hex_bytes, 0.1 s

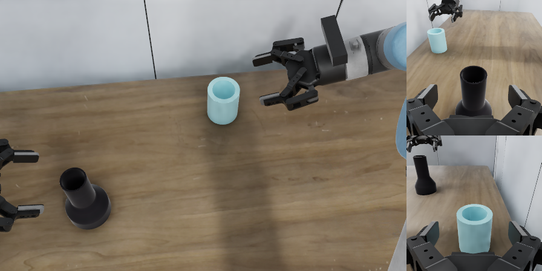R 108 727 544, -96 27 -9, -10 0 100, 85. L -263 679 308, 88 43 23, 25 0 -97, 85. Camera 828, 0 86 50, 100 0 0

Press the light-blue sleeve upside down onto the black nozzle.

7BB80285380483C7FE0027A27FD84F80284A7F9333
